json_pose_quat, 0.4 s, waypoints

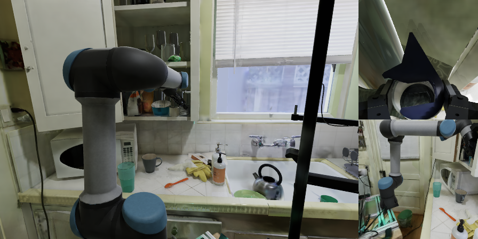R 436 -445 418, -14 -61 -78, -97 22 0, 48. Camera -412 160 573, 81 -55 -22, -56 -83 -2
{"arm": {"position": [0.436, -0.445, 0.418], "rotation": [0.262, 0.587, -0.737, 0.208], "gripper": 0.048}}

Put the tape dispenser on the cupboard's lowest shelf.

{"arm": {"position": [0.438, -0.447, 0.411], "rotation": [0.261, 0.586, -0.738, 0.209], "gripper": 0.062}}
